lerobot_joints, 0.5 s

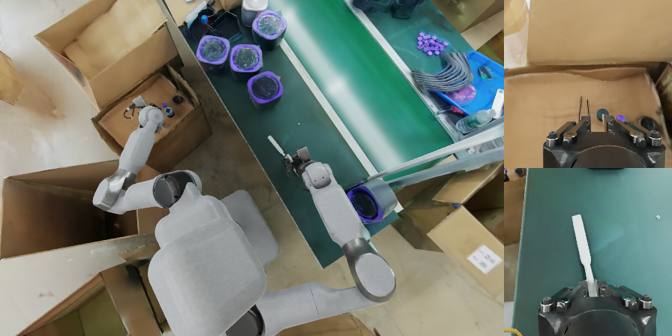R joints -142 -76 94 94 86 -34 -12, 422 179 13, 2 50 -87, 100 -6 -1, 12. L joints 113 -68 -88 -101 -94 21 -59, -40 784 -91, -10 66 -74, 99 16 1, 17. Camera 134 -4 1133, 11 19 -97, 87 -50 0
{"right_j1.pos": -142.1, "right_j2.pos": -75.9, "right_j3.pos": 93.6, "right_j4.pos": 93.6, "right_j5.pos": 85.7, "right_j6.pos": -34.2, "right_j7.pos": -12.0, "right_grip.pos": 13, "left_j1.pos": 112.9, "left_j2.pos": -68.2, "left_j3.pos": -87.7, "left_j4.pos": -100.7, "left_j5.pos": -93.8, "left_j6.pos": 21.1, "left_j7.pos": -59.3, "left_grip.pos": 20}

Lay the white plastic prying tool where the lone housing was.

{"right_j1.pos": -142.0, "right_j2.pos": -75.8, "right_j3.pos": 93.5, "right_j4.pos": 93.6, "right_j5.pos": 85.9, "right_j6.pos": -34.2, "right_j7.pos": -11.7, "right_grip.pos": 39, "left_j1.pos": 112.9, "left_j2.pos": -68.0, "left_j3.pos": -87.6, "left_j4.pos": -100.7, "left_j5.pos": -94.0, "left_j6.pos": 21.0, "left_j7.pos": -59.4, "left_grip.pos": 20}
